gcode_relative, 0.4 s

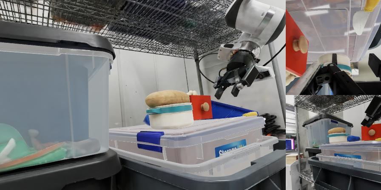R 613 -152 336, 3 69 -72, -100 3 0, 57. Camera 267 334 291, 87 -47 13, -46 -88 -9

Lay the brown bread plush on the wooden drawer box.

G91 G1 X11.9 Y52.1 Z19.4 A-0.4 B-0.1 C0.4 S80.3
